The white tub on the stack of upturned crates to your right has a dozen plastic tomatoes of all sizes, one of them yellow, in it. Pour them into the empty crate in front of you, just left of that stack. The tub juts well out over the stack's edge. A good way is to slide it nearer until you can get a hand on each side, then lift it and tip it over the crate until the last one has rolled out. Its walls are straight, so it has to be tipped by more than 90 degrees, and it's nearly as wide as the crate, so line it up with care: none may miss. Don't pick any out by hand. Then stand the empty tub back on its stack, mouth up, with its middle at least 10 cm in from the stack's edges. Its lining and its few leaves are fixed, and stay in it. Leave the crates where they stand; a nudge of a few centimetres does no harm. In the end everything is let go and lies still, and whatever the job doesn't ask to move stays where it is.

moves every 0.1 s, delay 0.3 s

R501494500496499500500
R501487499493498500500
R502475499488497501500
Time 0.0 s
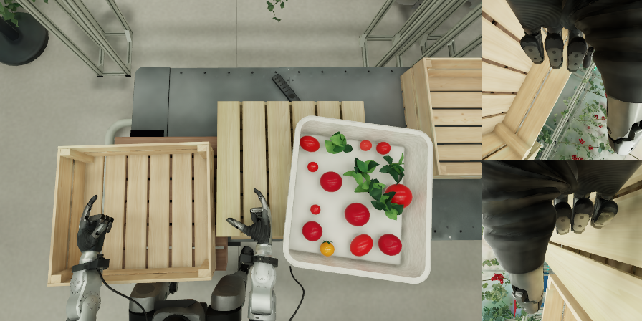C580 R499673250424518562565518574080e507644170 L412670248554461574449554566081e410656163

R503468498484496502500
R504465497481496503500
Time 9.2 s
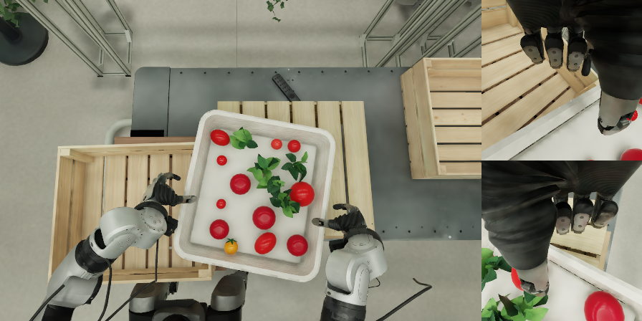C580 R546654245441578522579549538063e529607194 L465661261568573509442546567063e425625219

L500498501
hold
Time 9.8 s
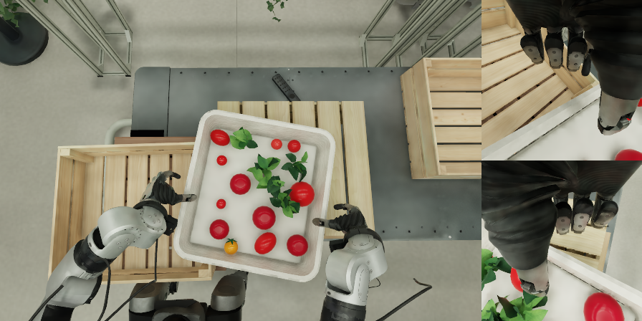C580 R547654245442578522579548538063e529607194 L465660262568572510442546567063e425624219

R499512501499501500500 L505509506499502501500
R498522501498502500500 L505518508499502502495
R498529501497503499500 L505525507497502503495
R498528502497502499491 L502526505497501504492
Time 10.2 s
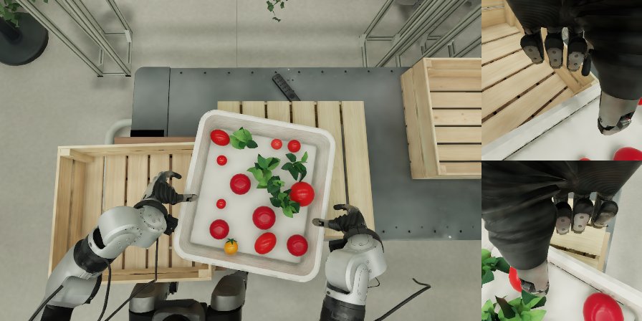C580 R547655245442578522579548538063e529608194 L466660262569572509443547567063e426623220

R499525502496501498491 L499524505498500505494
R500518501497500498494 L496518504499499503500
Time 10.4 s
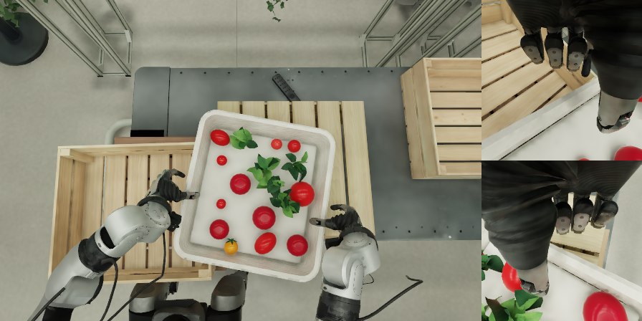C580 R546661245442579521580549535063e528611195 L468664263569572506444548567059e429621219

R500514500497499499500 L495511504
R500507501498499499460 L496505503501500502460
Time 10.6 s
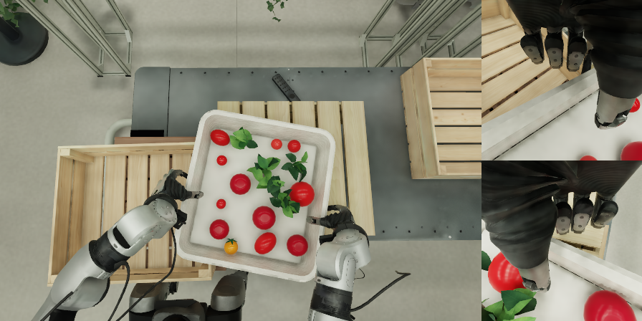C580 R545665246442579520580550534056e527613197 L469667263568573504444549567054e431620219

R499503502499499499460 L496504501500500502460
R502501500500499498472 L495503501500500502471
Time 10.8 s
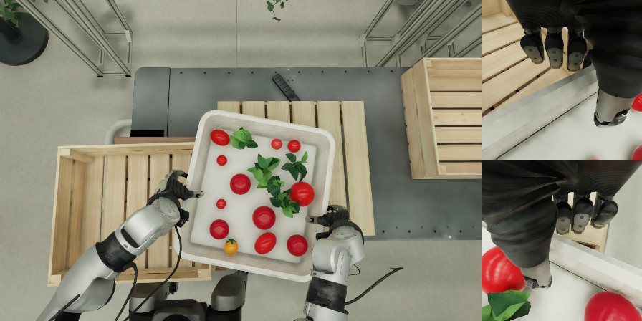C580 R545669245443580519581550532052e525615199 L469670264567574504443549566053e434620218

R501501500500499499472 L495504501500500501471
R501501500500499499472 L495504501500500501471
